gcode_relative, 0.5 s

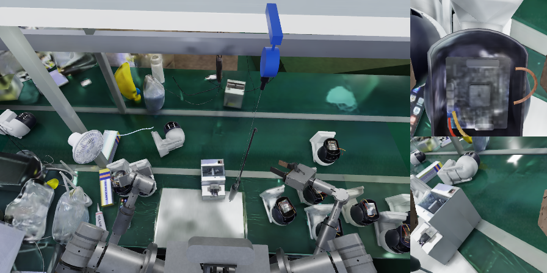R 463 -299 278, 57 77 -29, 65 -64 -40, 78. L 422 385 201, 44 17 -88, 43 -90 4, 78. Camera -103 36 1376, 55 2 -83, 4 -100 1

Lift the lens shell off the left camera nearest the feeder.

T1 G91 G1 X33.0 Y128.4 Z10.7 A0.6 B-15.7 C21.3 S78.0
T2 G91 G1 X6.6 Y1.3 Z-15.4 A0.0 B-0.1 C-0.1 S76.1
